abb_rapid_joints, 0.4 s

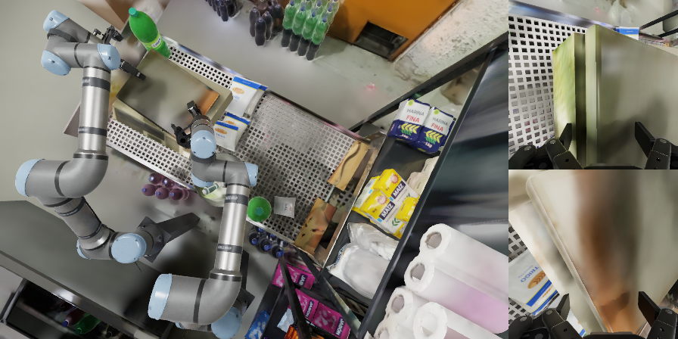R joints 118 -60 75 -137 -74 -123, 614 320 290, 33 49 -81, 30 76 58, 88. L joints 123 -51 49 -74 -125 35, 601 619 287, 14 -59 -80, 0 -81 59, 82. Camera 493 -39 1333, 6 5 -100, 58 -81 -1
T_ROB_R: MoveAbsJ [118.5,-60.4,75.1,-137.3,-74.4,-123.2], vmax, fine, tool0;
T_ROB_R: g_MoveTo 87.6;
T_ROB_L: MoveAbsJ [123.0,-50.9,48.6,-73.7,-124.7,34.5], vmax, fine, tool0;
T_ROB_L: g_MoveTo 82.2;

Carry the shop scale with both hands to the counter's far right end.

T_ROB_R: MoveAbsJ [116.9,-60.7,75.0,-137.2,-72.8,-124.8], vmax, fine, tool0;
T_ROB_L: MoveAbsJ [121.2,-51.2,49.1,-74.8,-125.7,32.7], vmax, fine, tool0;
T_ROB_L: g_MoveTo 81.6;
